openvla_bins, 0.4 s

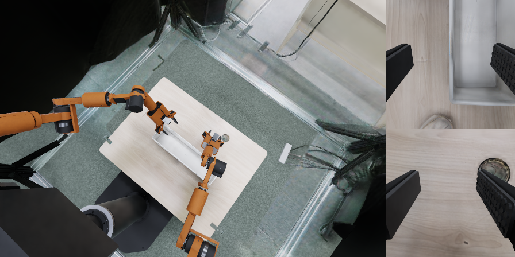R 121 36 1160, 22 -30 93, 85 52 -4, 55. L -114 -1 1086, 32 46 83, -61 77 -19, 71. Camera 1202, 0 -24 -97

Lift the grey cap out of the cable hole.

158 127 139 139 143 99 198 128 128 128 128 128 128 253
